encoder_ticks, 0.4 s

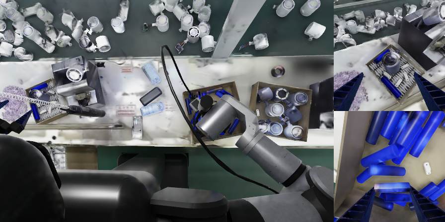R joints -6 -65 38 -119 -45 74 -82, 177 -323 33, -1 0 -100, 62 -78 0, 68. L joints 50 71 2 -107 4 -19 43, 243 416 148, 75 -30 -59, -37 -93 1, 103. Camera 154 -198 855, 10 6 -99, 0 -100 -6
1977,1307,2483,691,1539,2888,1118,68,2612,2856,2065,826,2093,1836,2533,103

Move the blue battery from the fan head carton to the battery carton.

1976,1326,2495,724,1553,2872,1103,79,2612,2856,2065,826,2093,1836,2533,103
